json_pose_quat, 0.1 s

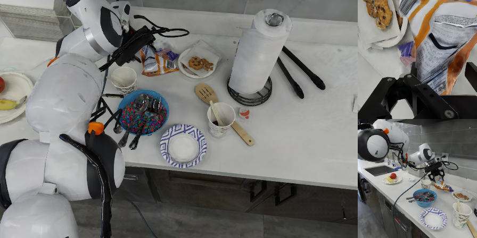R 828 -72 96, 21 -42 -88, -44 77 -47, 67. Camera 167 -207 873, 46 2 -89, 2 -100 -1
{"arm": {"position": [0.828, -0.072, 0.096], "rotation": [0.050, -0.246, 0.939, -0.235], "gripper": 0.067}}

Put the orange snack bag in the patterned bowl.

{"arm": {"position": [0.828, -0.071, 0.100], "rotation": [0.050, -0.244, 0.941, -0.230]}}
